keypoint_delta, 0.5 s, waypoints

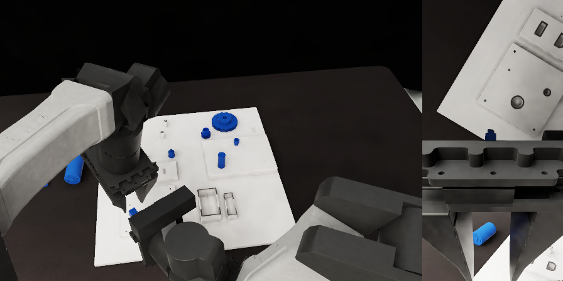R -120 612 406, -61 9 79, 79 -1 61, 10. L -127 567 414, -20 95 25, 78 0 63, 29. Camera 706, 0 71 70, 100 0 0

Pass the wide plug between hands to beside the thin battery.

R500500500508500506493500494 L493526508498498500504499507
